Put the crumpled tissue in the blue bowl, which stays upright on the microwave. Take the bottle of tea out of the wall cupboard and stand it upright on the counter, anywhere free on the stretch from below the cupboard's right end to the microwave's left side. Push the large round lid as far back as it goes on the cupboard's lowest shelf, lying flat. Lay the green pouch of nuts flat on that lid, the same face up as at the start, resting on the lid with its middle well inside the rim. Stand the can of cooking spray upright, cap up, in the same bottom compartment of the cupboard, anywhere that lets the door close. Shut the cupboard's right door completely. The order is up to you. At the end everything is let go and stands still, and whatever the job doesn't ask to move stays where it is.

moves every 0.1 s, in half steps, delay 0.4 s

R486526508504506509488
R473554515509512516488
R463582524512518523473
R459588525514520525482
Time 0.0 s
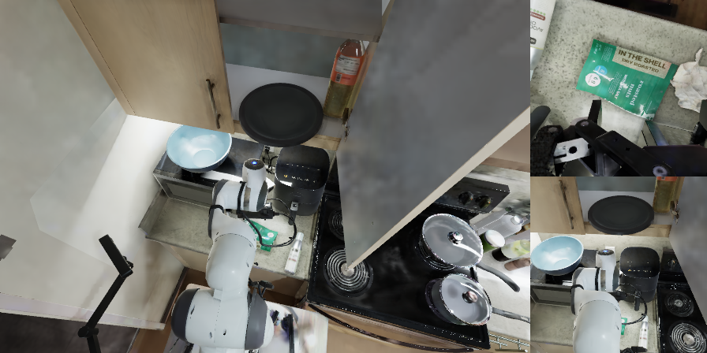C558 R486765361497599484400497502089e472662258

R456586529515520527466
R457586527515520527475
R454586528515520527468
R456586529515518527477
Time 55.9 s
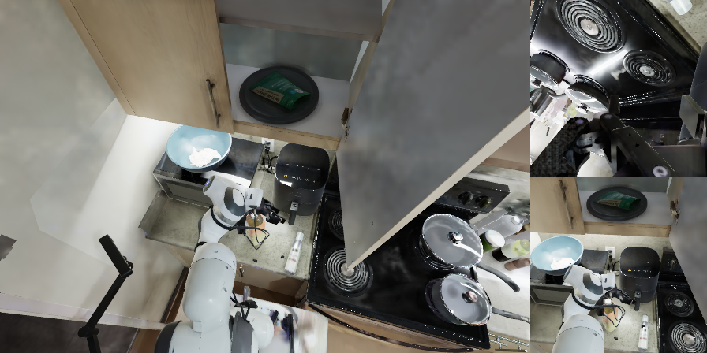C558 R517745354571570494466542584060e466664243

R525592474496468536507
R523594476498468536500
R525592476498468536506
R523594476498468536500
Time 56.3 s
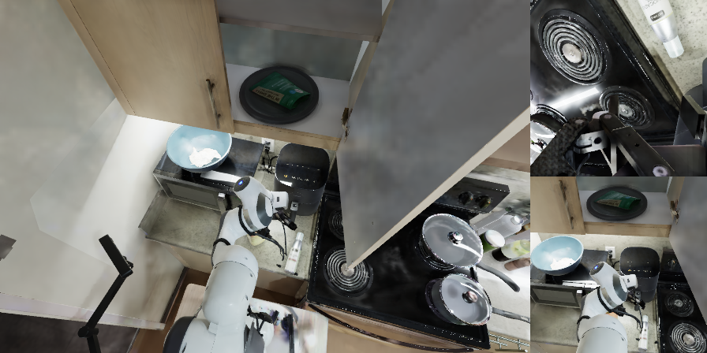C558 R526758350550586494442539572063e471664242

R522594478498470536506
R524592480498470536500
R521576485499474530500
R518558491500480524500
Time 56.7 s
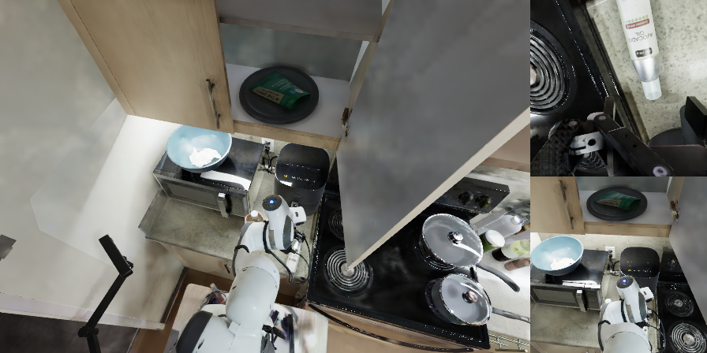C558 R530781342523597500417520552071e478664244

R508524499500488512500
R506504503
R501492504
R502494500
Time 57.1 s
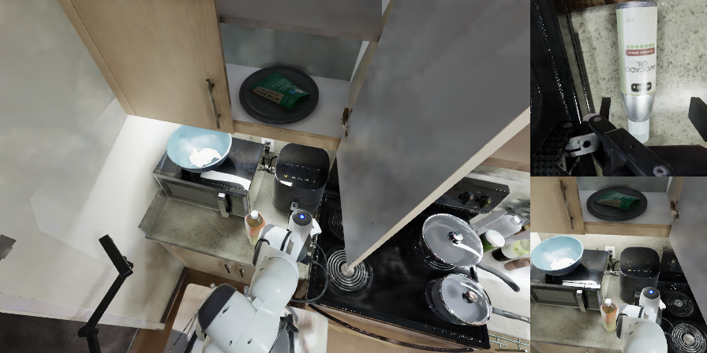C558 R534798338500600500407500536073e485663253

R504496501
R502496500
hold
hold
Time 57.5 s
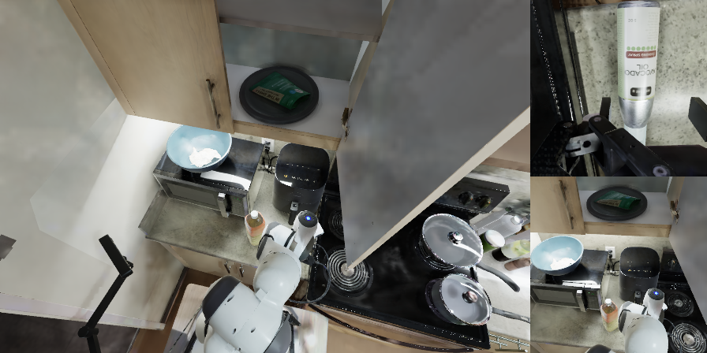C558 R534799338498600500406499535073e486663256

hold
hold
hold
R500528498
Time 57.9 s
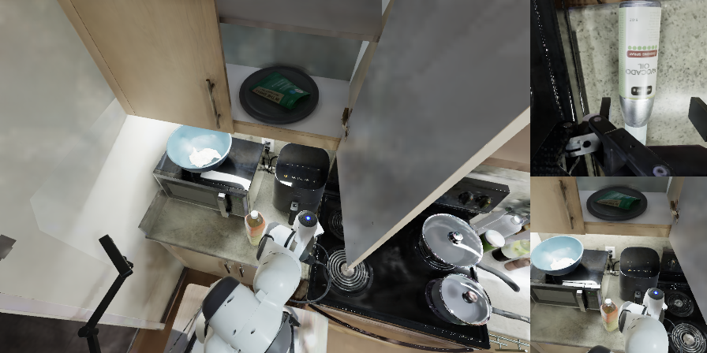C558 R534799338499600500406499534073e486663256

R500556498
R500576500
R499574504500498498500
R502562502502498498494
R502558500502500498494
R502546502502500498493
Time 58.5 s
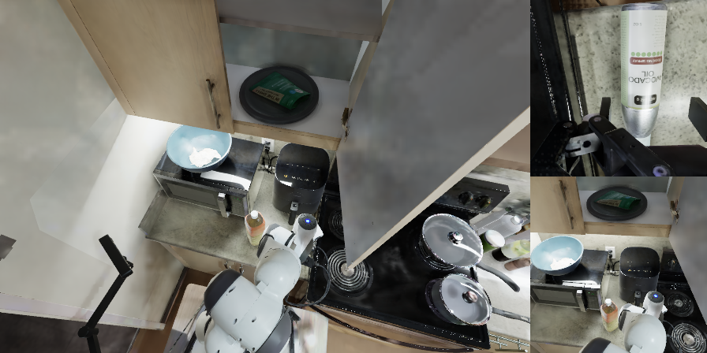C558 R534808337499600499406499534073e486664265

R499538504
R501522506500500500463
R504510501500500500465
R504502503500500500460
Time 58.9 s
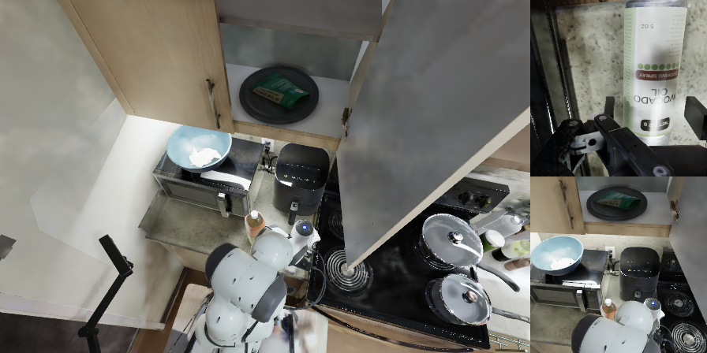C558 R535820337500600500406500534067e484666280

R498504500502500502460
R498502500500500502460
R498500500500500500460
R498474498500500500460
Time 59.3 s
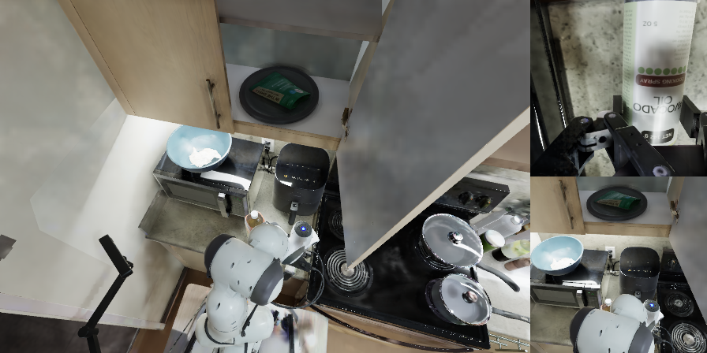C558 R535822337501600500406501534052e483668286

R497448495
R497434493
R498440489
R501472494
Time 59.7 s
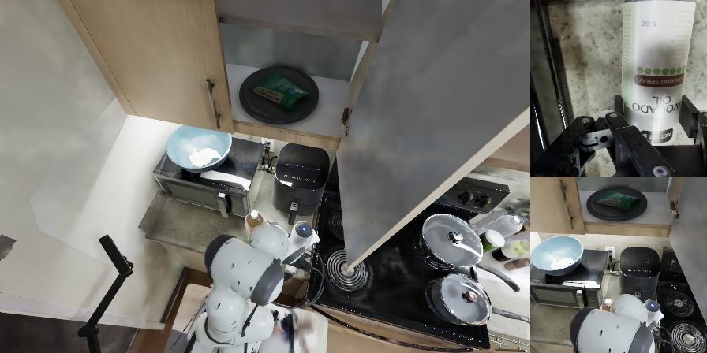C558 R535822337500600500406500534052e483668284

R500492500
R500504502
R499502504
R499500504
